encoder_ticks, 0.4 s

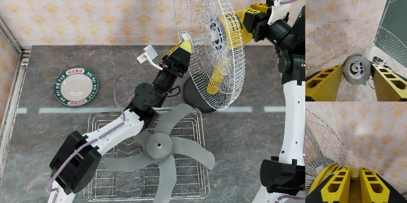R joints -6 112 132 -32 -35 -7, 540 -264 458, 86 49 -16, 50 -87 0, 17. L joints -39 124 94 59 -10 -62, 476 -91 383, 75 -46 48, -58 -9 81, 58. Camera -27 -4 1029, 44 0 -90, 2 -100 1
1976,3320,3549,1685,1648,1965,17,1609,3455,3116,2721,1940,1340,58

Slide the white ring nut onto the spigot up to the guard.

1976,3328,3566,1663,1648,1965,0,1598,3482,3155,2703,1932,1347,18
